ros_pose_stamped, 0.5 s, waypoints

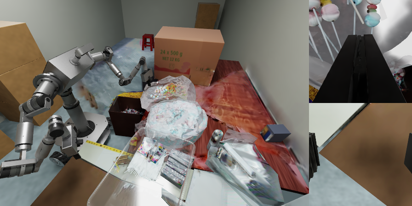R 259 -484 207, -5 5 -100, 62 -78 -7, 72. L 459 421 154, 20 2 -98, -33 -94 -9, 0. Camera 814 -802 968, -18 74 -65, 97 24 1
right_pose: {position: {x: 0.2587, y: -0.4838, z: 0.2073}, orientation: {x: -0.943, y: -0.331, z: 0.017, w: 0.030}}
right_gripper: {position: 0.0718}
left_pose: {position: {x: 0.4588, y: 0.4211, z: 0.1542}, orientation: {x: -0.980, y: 0.172, z: -0.095, w: 0.027}}
left_gripper: {position: 0.0000}

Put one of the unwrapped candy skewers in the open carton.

right_pose: {position: {x: 0.2587, y: -0.4838, z: 0.2073}, orientation: {x: -0.943, y: -0.330, z: 0.017, w: 0.030}}
left_pose: {position: {x: 0.4711, y: 0.4190, z: 0.1394}, orientation: {x: -0.992, y: 0.115, z: -0.052, w: 0.017}}
left_gripper: {position: 0.0170}
